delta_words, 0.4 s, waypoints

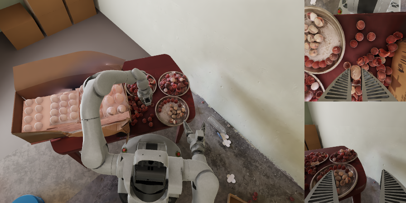R 300 1127 494, 9 35 93, 100 0 -9, 119. L -11 1211 692, 9 99 11, -95 12 -27, 26. Camera 1328, 2 87 50, 100 -2 0

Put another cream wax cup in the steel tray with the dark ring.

L right 87 down 29 away 19 tipaway 2 tipleft 1 close 4
